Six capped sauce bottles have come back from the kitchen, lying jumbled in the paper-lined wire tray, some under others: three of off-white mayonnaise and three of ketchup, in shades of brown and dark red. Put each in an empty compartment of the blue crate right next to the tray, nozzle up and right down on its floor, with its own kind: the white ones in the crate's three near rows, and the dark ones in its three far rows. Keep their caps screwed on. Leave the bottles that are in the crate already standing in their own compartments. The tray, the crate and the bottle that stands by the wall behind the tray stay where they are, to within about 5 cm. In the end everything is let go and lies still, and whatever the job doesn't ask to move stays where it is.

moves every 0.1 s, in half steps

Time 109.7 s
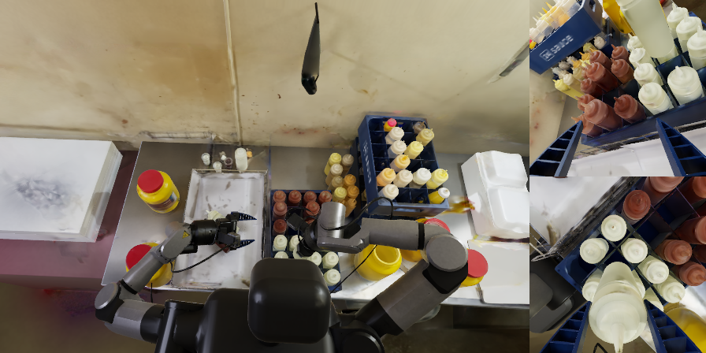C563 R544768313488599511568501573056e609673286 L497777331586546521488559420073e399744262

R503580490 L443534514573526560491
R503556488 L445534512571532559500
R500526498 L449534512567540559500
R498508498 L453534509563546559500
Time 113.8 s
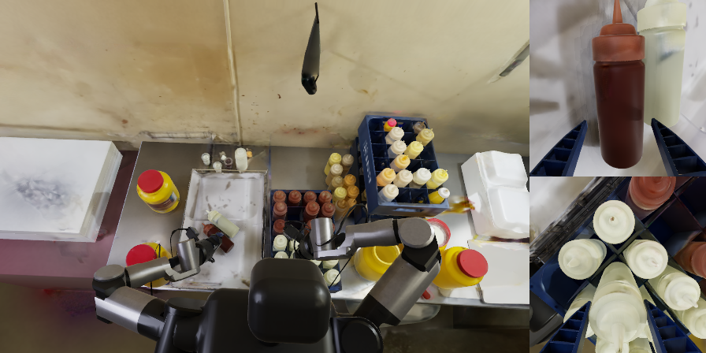C563 R544795312487598512568500574056e605686296 L458831333523586545556450566068e397734271

R505572491 L512534521
R505572491 L512530519e522512532
R505558491 L509516511500500500460e513498531
R505544491 L505504508500502502460
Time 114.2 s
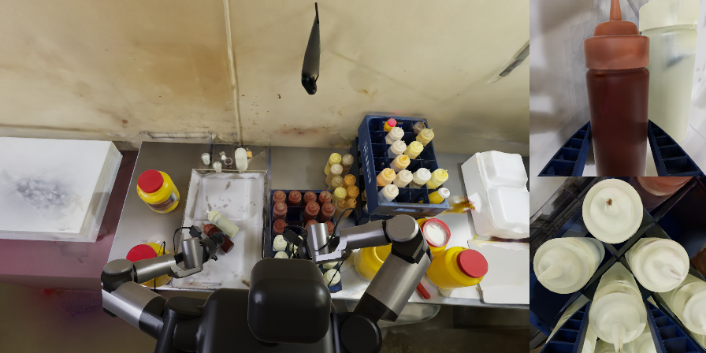C563 R544807312487599511568500573056e603694300 L460836336523586546556450566055e400736275

R503524494498500498517e508532499 L502500502500500500460
R503510494500500498517e511524495 L502500500500500500460
R502504496500502500514 L502500502500500500460
R503504492
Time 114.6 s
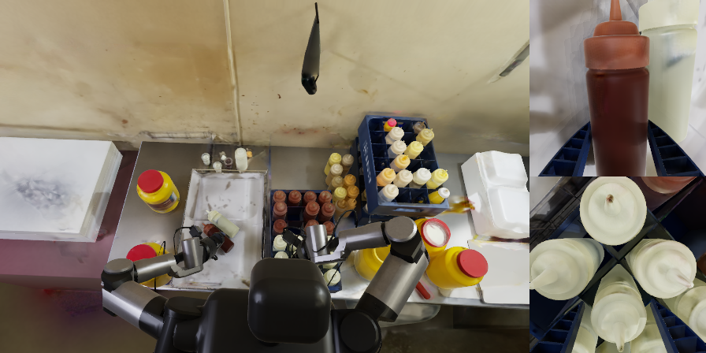C563 R544809312488599512568500573071e603698300 L460836336523586545556450566054e400736275

R505502493
R505502493
R504502496
R502502498
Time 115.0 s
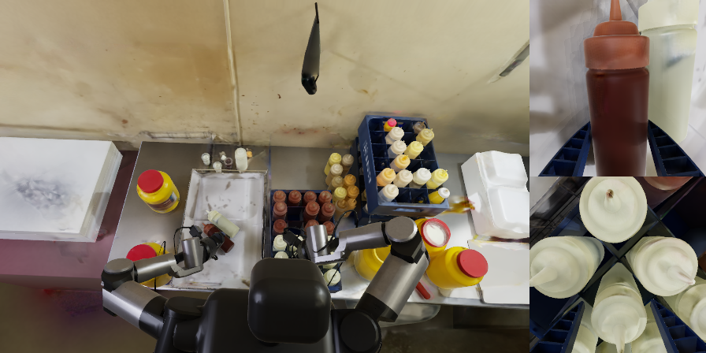C563 R544809312488599511568500573071e603698300 L460836336523586545556450566054e400736275

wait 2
R502480498 L500476500
R500458500 L500452498
R497420506 L500422504496474484490
R497396506 L503406510489448471490
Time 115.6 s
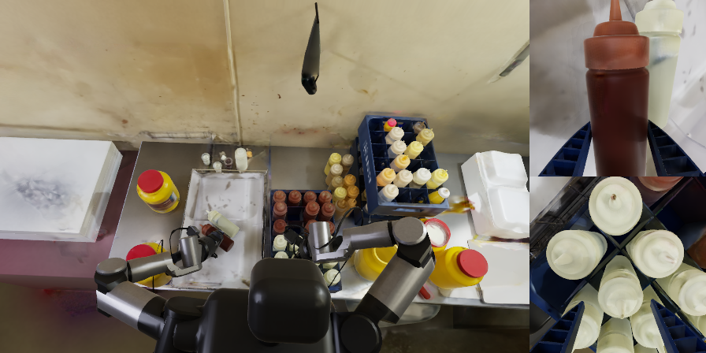C563 R545799310489599509569501573071e606691297 L460826335523587544542450576054e397731274

R491380513507498505500 L505422509483432460490
R489374513509498507500 L509442507481420454490
R480372518513500509512 L508456501477418452490
R468374522515500512512 L512458503476420450490
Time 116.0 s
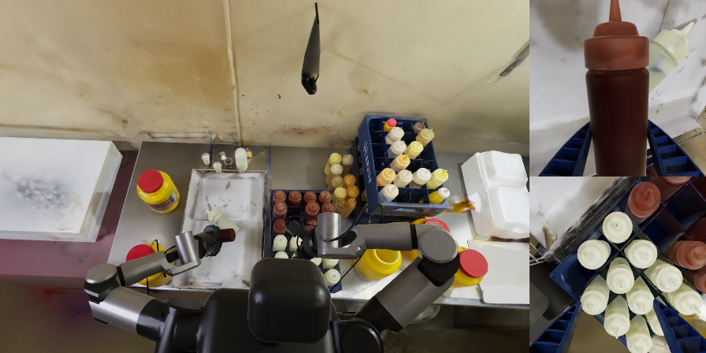C563 R542774311484598514569501573079e610678288 L462815335526586544474462589054e394729269

R460384523515498512507 L513460505476420450490
R456392523513498511500 L518460502476422448490
R464418520509498507500 L526460499474424447490
R474442519508500503500 L526460501472424447490
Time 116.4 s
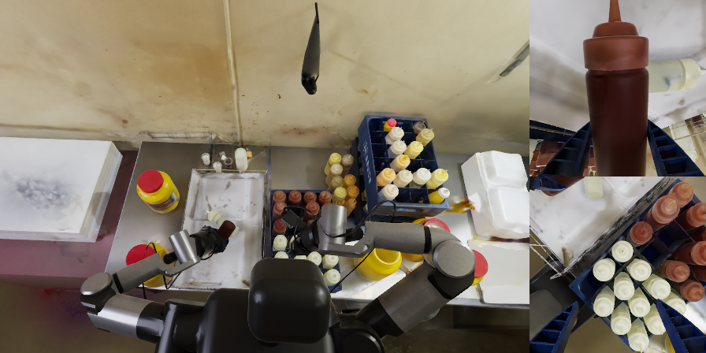C563 R535757314478596519568501573083e611671283 L465809335531584544424495564054e393731265

R487472509 L530460503470426447490
R492490505 L532460500468426445490
R498498502 L534462500465428441490
R498496502 L538462498463432442490e520550464
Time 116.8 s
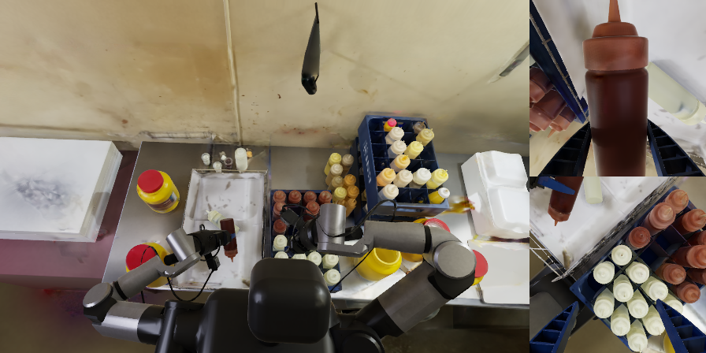C563 R534753315478595521568500573083e610670283 L473801334542580542411546501054e396739259

R498496502 L540464500461434440490e525554467
R498498502 L546462499459436438490
L546464499453442437490
L550464498451446435490
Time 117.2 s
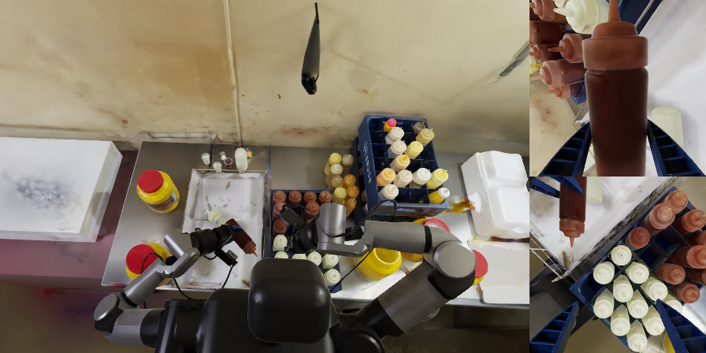C563 R534753315478595521568500573083e610670283 L483795332559571538452569446054e401749253

L554466498446452434490
L560466495444460432490
L562462497440470428490
L566460497437478426490
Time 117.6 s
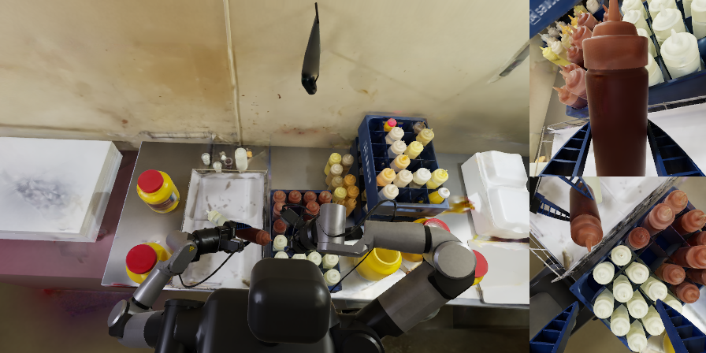C563 R534753315478595521568500573083e610670283 L496789330582550528503546411054e410758252

L572458498439494424490e566552517
L580454493445508420490e584556531
L586450496457522422490
L592450492470532425490
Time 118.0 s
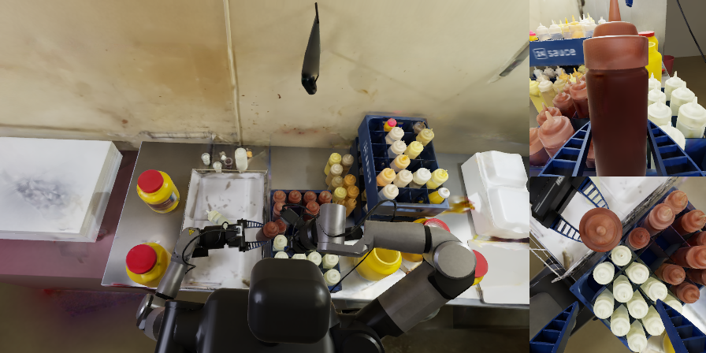C563 R534753315478595521568500573083e610670283 L511782328599511511510508401054e424767257

L578456495483520452490
L558466498494508479490
L526480499499504492490
L506490501
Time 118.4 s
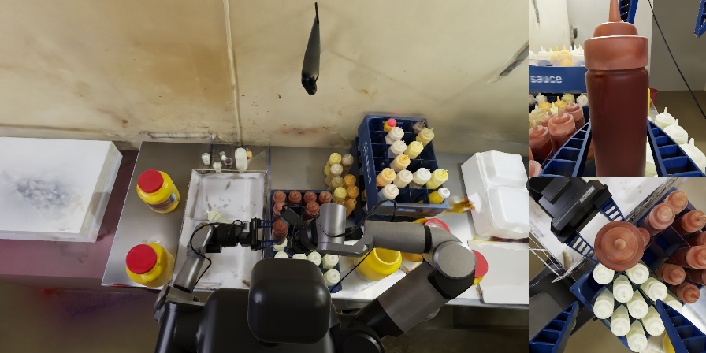C563 R534753315478595521568500573083e610670283 L523776326599489500500499400054e435770265

L498494502
L498492502
L498492502
L498492502
L498494500
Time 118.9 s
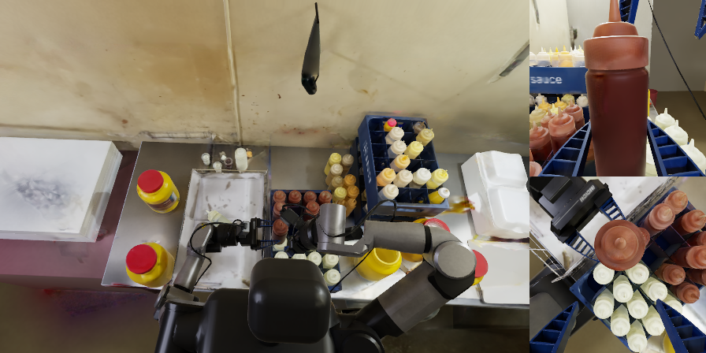C563 R534753315478595521568500573083e610670283 L523775326599489500500499400054e435770265

L498496500
hold
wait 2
R487504513
R475510527
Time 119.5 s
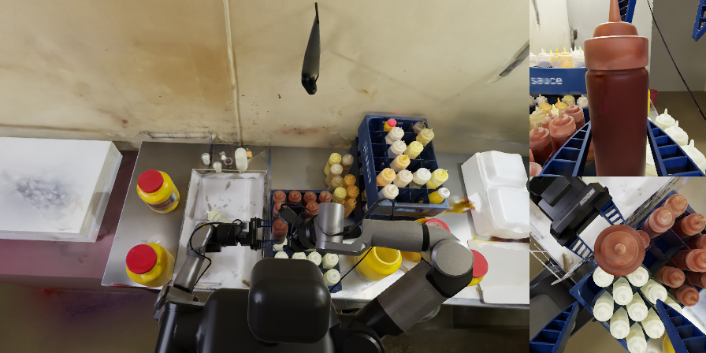C563 R532753317478595522568499574083e608670285 L523775326599488500500499400054e435770265

R458520543496500502500
R449526552
R459522545
R469518532
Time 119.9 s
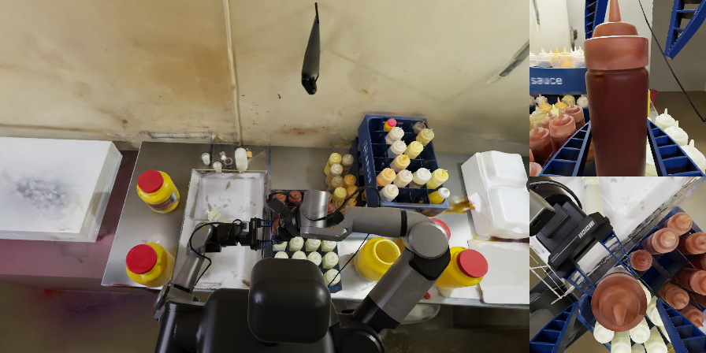C563 R523757326476595520568501574083e599672293 L523775326599488500500499400054e435770265

R486512516498502498460
R498506502498502498460
R504504500500500498460
R504504498500500500460
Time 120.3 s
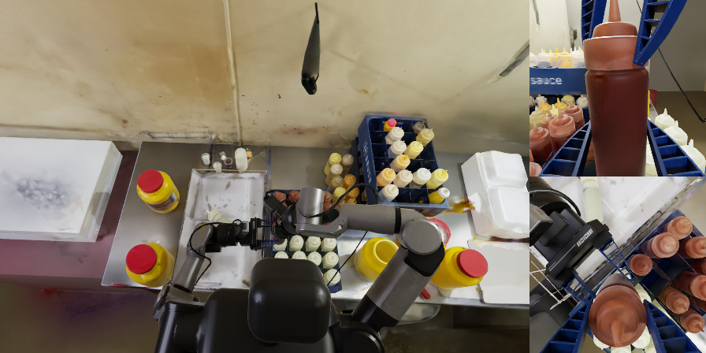C563 R521758328477595520568501573055e597672295 L523775326599488500500499400054e435770265

R504504498498500500460
R504504498498500500460
R502504498
R502502498
R502502498
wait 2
